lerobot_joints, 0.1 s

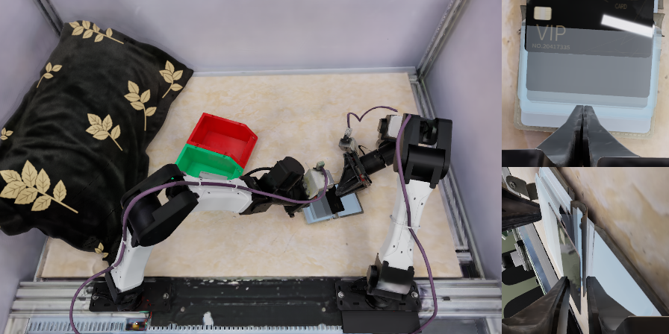R joints -12 137 87 -82 -52 -49, 283 -247 24, -24 86 -45, 11 -43 -89, 13. L joints -59 120 71 8 10 9, 245 -153 30, 23 -73 -64, -96 -30 0, 0. Camera -161 -34 953, 49 4 -87, 0 -100 -4
{"right_j1.pos": -12.1, "right_j2.pos": 137.0, "right_j3.pos": 86.6, "right_j4.pos": -81.5, "right_j5.pos": -51.5, "right_j6.pos": -48.8, "right_grip.pos": 16, "left_j1.pos": -59.3, "left_j2.pos": 119.7, "left_j3.pos": 70.6, "left_j4.pos": 8.3, "left_j5.pos": 10.3, "left_j6.pos": 9.1, "left_grip.pos": 0}

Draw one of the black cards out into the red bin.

{"right_j1.pos": -10.8, "right_j2.pos": 137.6, "right_j3.pos": 87.1, "right_j4.pos": -82.1, "right_j5.pos": -51.4, "right_j6.pos": -49.0, "right_grip.pos": 15, "left_j1.pos": -59.3, "left_j2.pos": 119.6, "left_j3.pos": 70.5, "left_j4.pos": 8.0, "left_j5.pos": 9.8, "left_j6.pos": 8.8, "left_grip.pos": 0}
